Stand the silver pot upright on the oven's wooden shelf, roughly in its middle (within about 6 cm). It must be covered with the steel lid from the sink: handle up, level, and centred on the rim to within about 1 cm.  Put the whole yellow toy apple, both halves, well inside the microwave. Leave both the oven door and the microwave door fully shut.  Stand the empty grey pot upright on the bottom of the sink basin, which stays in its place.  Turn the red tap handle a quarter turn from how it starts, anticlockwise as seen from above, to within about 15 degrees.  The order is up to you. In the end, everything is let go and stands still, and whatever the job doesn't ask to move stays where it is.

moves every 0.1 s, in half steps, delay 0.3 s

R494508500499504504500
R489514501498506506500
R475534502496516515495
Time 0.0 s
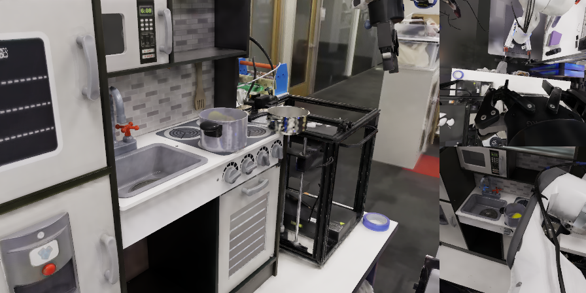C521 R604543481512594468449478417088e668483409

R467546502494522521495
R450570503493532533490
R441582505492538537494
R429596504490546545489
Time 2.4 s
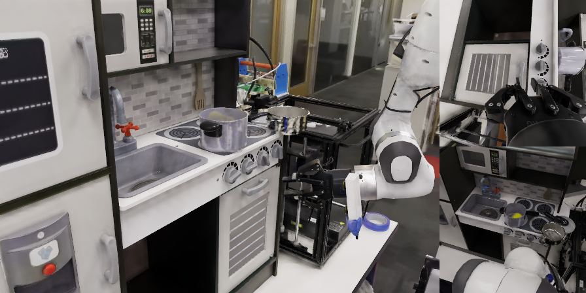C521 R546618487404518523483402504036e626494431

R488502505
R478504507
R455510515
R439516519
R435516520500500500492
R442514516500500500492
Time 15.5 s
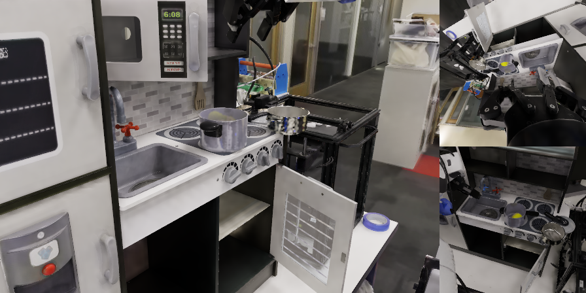C521 R516520441471583548415501447067e652484403

R462582606465514485500
R459578603467516483500
R459576601467516483500
R466562584472512487500
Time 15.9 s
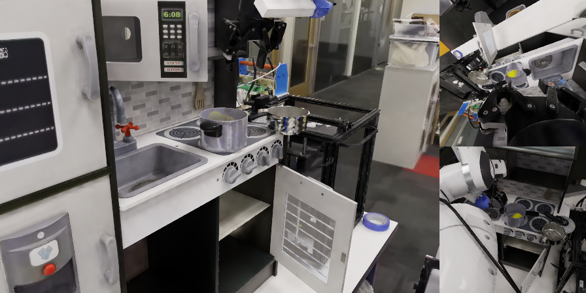C521 R515539465485596526412499453074e640487414

R469546571478510490500
R481522541487506495500
R488512524491504496500
R496502509
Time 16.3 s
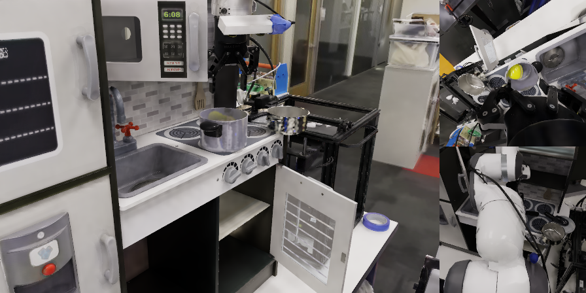C521 R508555484498600506407500463076e618499431

R499498504
hold
hold
hold
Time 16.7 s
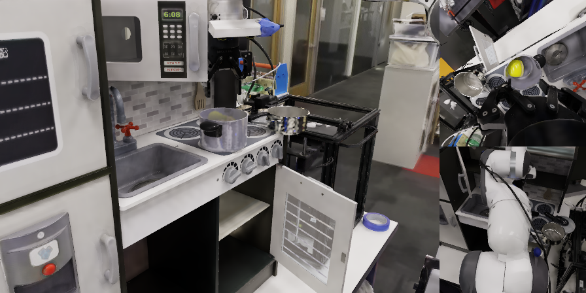C521 R506558489501600500406501466076e611507437

hold
hold
hold
hold
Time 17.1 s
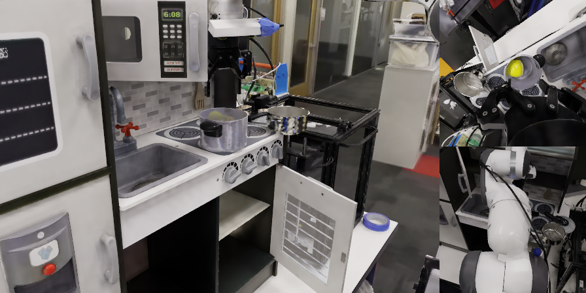C521 R506558489501600500406501466076e611507437

R500508500
R502516499499502502500
R503540497499508502500
R505556497499510502500
R503566497500506500500
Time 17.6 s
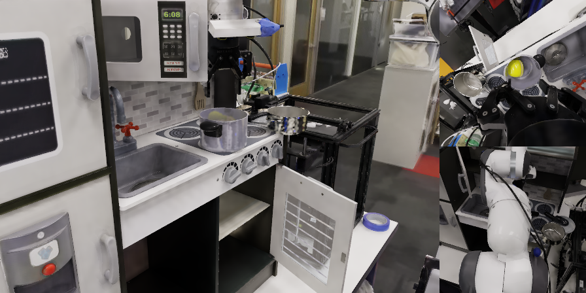C521 R506559489501600500406501466076e611507436

R501564498
R501550498
R500538500
R500524500
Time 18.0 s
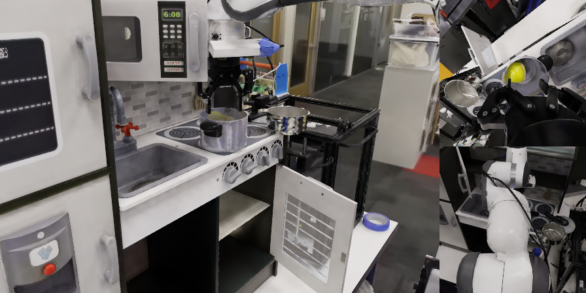C521 R507570489500600500405500470076e613504435

R498518499
R497510497
R495508497
R491504494500500500492
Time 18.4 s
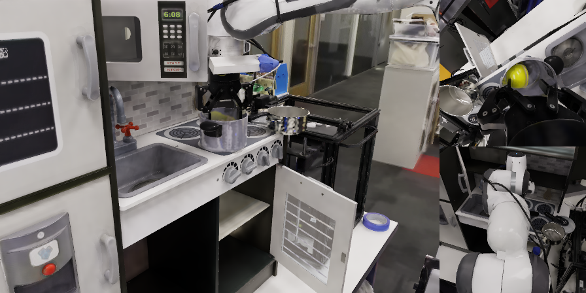C521 R507577489500600500404500470076e614504435

R487502493500500500492
R487500493500502500488
R487502493500502500494
R495492497
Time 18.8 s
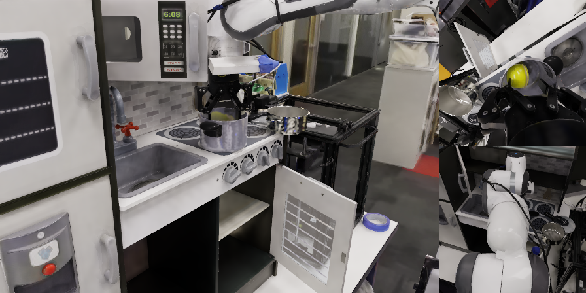C521 R506577488500600500405500470071e613504435

R499484498
R506490502499500498517
R512504501498500499517
R508524500500500500511
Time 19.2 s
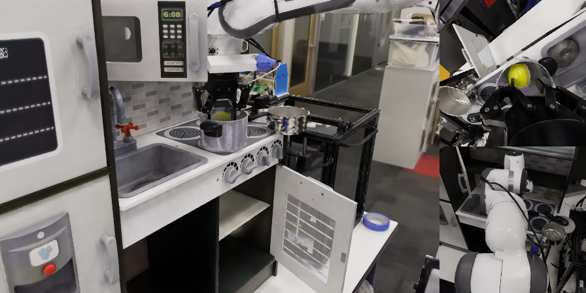C521 R505576487499600501404500471062e613504434

R502532499
R499518496500498500485
R499504498500500500489
R500496500500500500460
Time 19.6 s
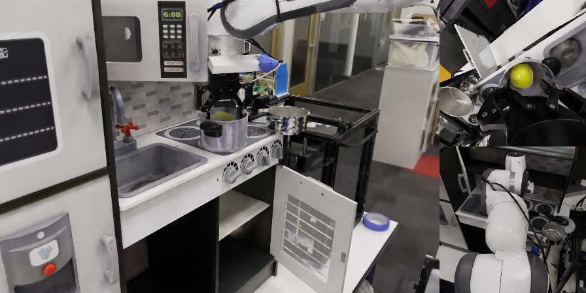C521 R506578487500600500404500471077e614504434

R501500498500500500460
R501502498500500500460
R501502498500500500460
R498502499500500500460
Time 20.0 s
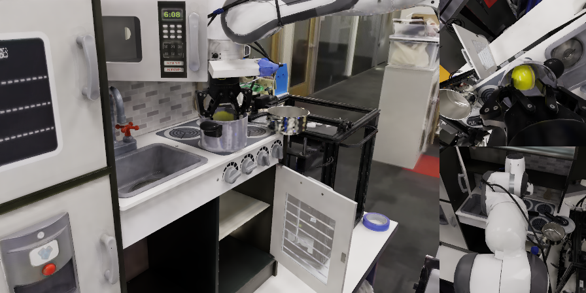C521 R506579487500600500404500471060e614503434

R498502499500500500460
R498488499
R500474500
R500436500
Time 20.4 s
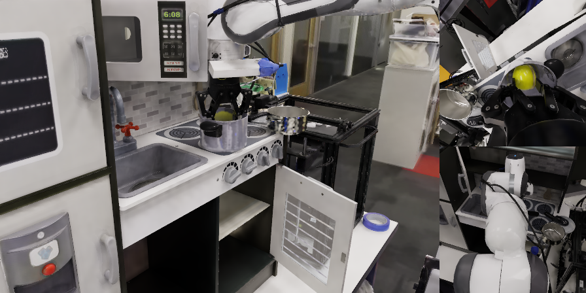C521 R506579487500600500404500471056e614503434

R502406501
R501386496504496501490
R500386494507490504490
R496408484521478516490
R495426478531470525490
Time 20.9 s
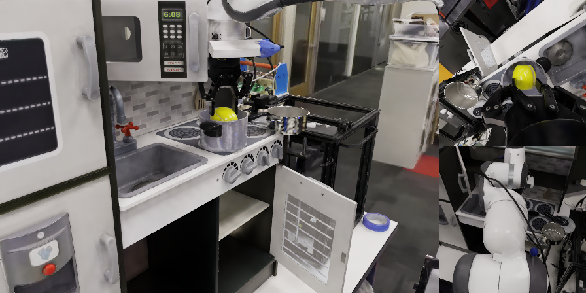C521 R506565487499600501404499470056e615502433

R498446467539462531490
R497452462543458534490
R493450465544456536490
R493452465544456536490
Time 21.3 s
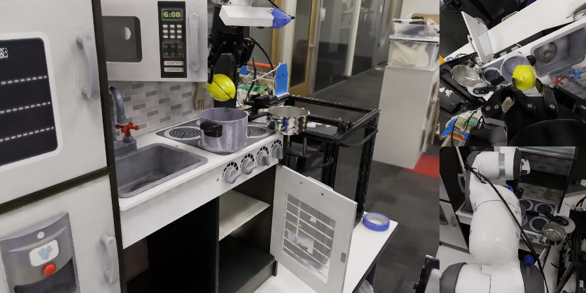C521 R504546483484598515412493453055e624495425

R482448466544458538490
R471448468543458540490
R443454473541466542490
R423456480536472543490
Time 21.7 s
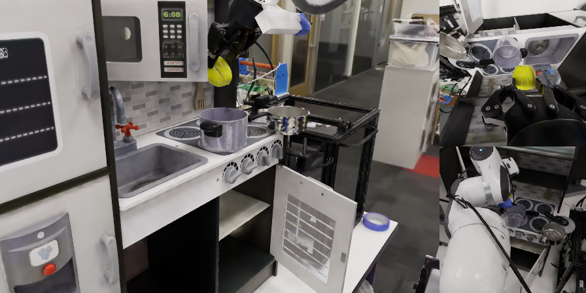C521 R501535475452581534434492425055e643485414

R411470491526484536490
R418480504516492527490
R450484508509500515490
R456480503509498515490
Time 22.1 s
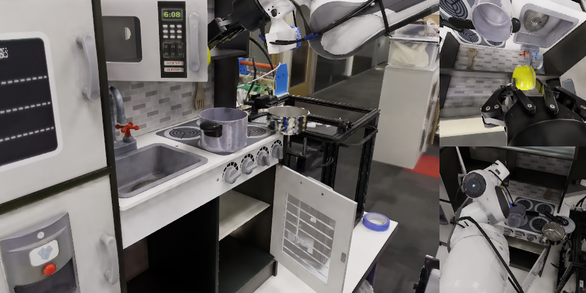C521 R489526469424553537455499411055e646484412

R451482499510498517490
R446486502510498517490
R456490509507498512490
R481486501504498507490
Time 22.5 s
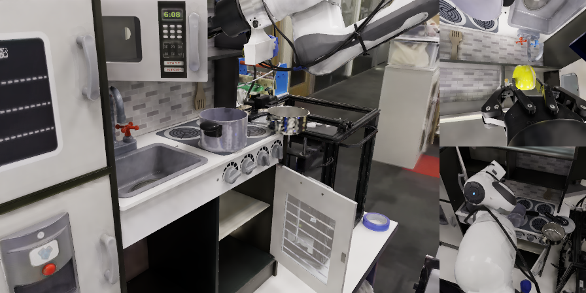C521 R478523469417540538458499409055e637487418

R495490503
R499496502
R499496502
R499496502
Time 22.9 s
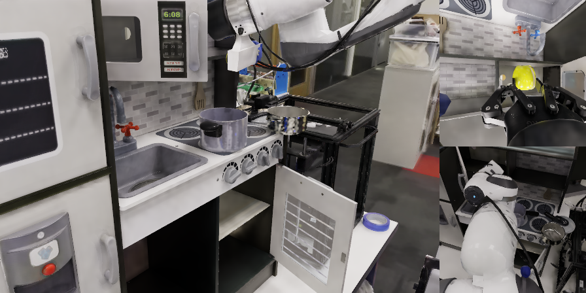C521 R472522469414533538459500409055e630490421

R499496504
R499496502
hold
hold
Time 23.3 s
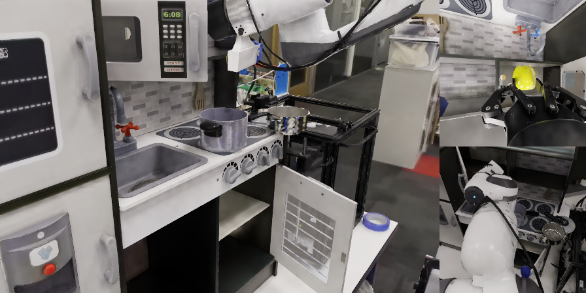C521 R472522470414532539459500409055e630490421

hold
R489500503
R479500509
R456502519
R439504527
R423502534
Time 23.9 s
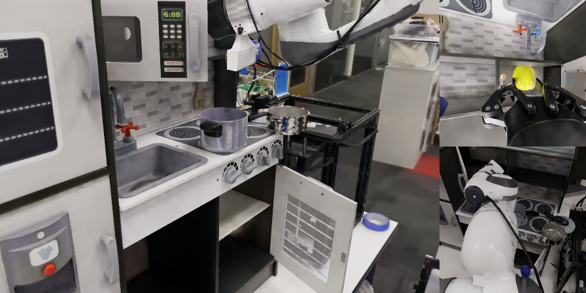C521 R471521470414532539459500409055e629491422

R418502536
R430502531
R444504525
R467506516
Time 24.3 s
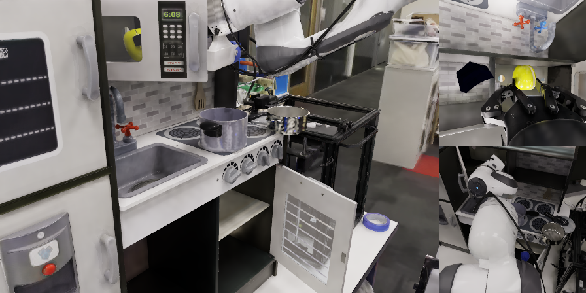C521 R458522476414532539459500409055e620497426

R479508511
R490510506
R493508502
R498504501500502500515
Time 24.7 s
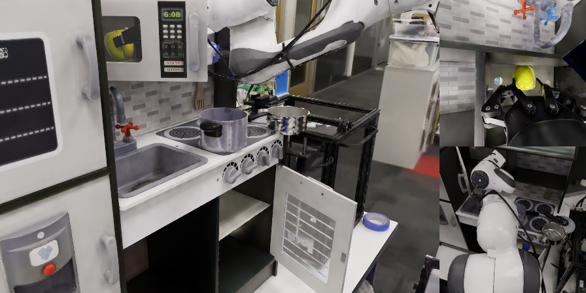C521 R448524480414532539459500409055e611504431

R498502501500502500515
R499500502500500500515
R499500504500500500509
hold
